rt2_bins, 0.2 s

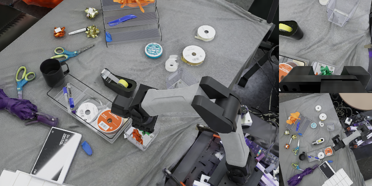R 353 39 70, 12 -46 -88, -96 -26 0, 24. Camera 55 479 1151, 32 -43 -85, -80 -59 0

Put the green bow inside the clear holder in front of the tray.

0 128 128 128 128 129 128 191
